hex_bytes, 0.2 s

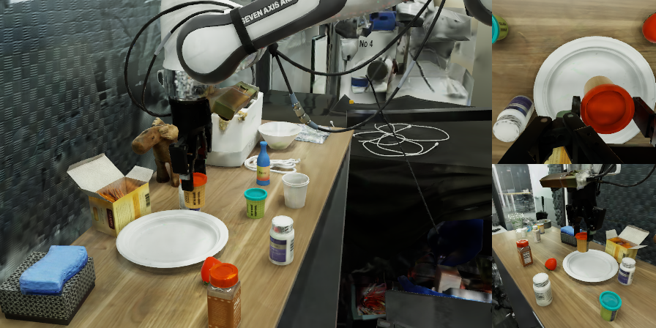R -97 421 891, 1 100 0, -31 0 -95, 51. Camera 569, 0 40 92, 100 0 0

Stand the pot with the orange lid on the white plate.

7FC80681D800800800DF4
